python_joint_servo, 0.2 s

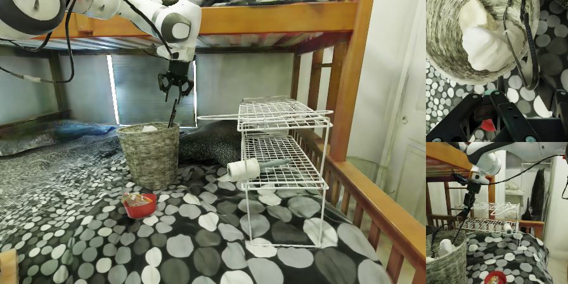R joints 19 33 -1 -65 22 102 137, 677 316 387, -4 36 -93, 83 -50 -24, 45. Camera 218 -503 505, 60 74 -30, 78 -63 0
arm.servo_j([0.326, 0.572, -0.014, -1.135, 0.382, 1.778, 2.386])
arm.gripper.move(0.045)

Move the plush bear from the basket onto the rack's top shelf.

arm.servo_j([0.335, 0.396, -0.017, -1.325, 0.370, 1.808, 2.393])
arm.gripper.move(0.060)
